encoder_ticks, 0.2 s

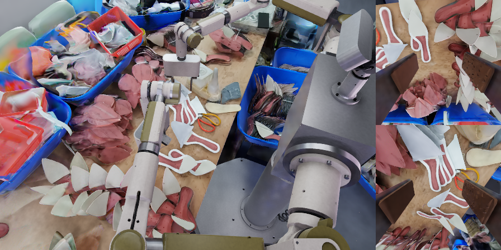R joints 0 68 -82 -91 -90 -50, 536 -201 211, 0 -1 -100, -94 -35 0, 72. L joints -9 67 -95 -99 93 111, 463 167 280, 0 0 -100, 5 100 0, 69. Camera 175 547 1073, 24 -53 -81, -91 -41 0
2044,2826,1113,1017,1023,1481,72,1942,2810,969,923,3105,3307,69

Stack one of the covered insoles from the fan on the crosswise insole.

2003,2897,1207,984,1012,1448,73,1942,2810,969,923,3105,3307,68
